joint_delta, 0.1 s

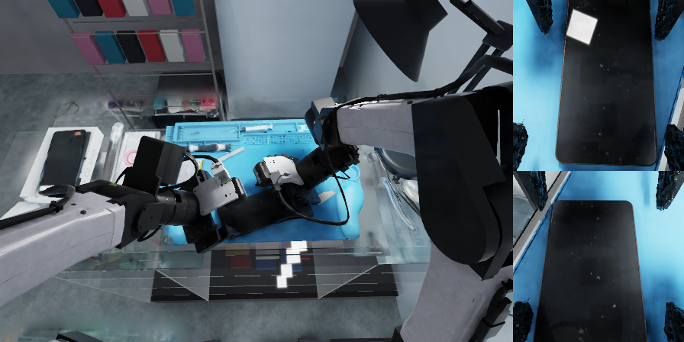R joints 14 116 68 -48 -48 -99, 285 -31 26, -24 70 -67, 95 33 0, 87. L joints -19 85 35 -13 28 43, 258 54 37, 22 -58 -78, -94 -35 0, 89. Camera 53 -8 572, 49 0 -87, -2 -100 -1

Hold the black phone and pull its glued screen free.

R501511513477468488499 L499504500502510499499
